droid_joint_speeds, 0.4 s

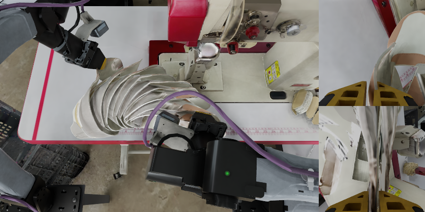R joints 80 78 63 -66 51 0, 170 -93 199, 77 -5 -63, 61 -23 76, 5. L joints -11 106 86 -61 31 14, 354 158 142, 4 -53 -85, -47 -76 45, 3. Camera 4 -5 697, 37 0 -93, 0 -100 0

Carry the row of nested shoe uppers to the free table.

[-0.08, 0.30, 0.25, 0.29, -0.04, -0.30, 1.00, 0.35, 0.04, 0.05, -0.18, 0.03, 0.30, 1.00]
